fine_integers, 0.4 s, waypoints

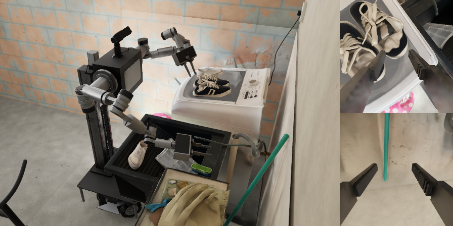R 665 -336 211, 96 24 -12, -24 97 -3, 56. L 391 288 299, 50 -18 -85, -51 -85 -12, 39. Camera 870 -1474 1223, -28 78 -56, 94 34 0
66541,-33624,21065,-2274,16737,1611,5593,39143,28848,29857,28639,-8421,8541,3884

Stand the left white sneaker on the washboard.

66558,-33629,21093,-2277,16729,1606,5636,38886,35293,31965,29395,-6575,10184,3964
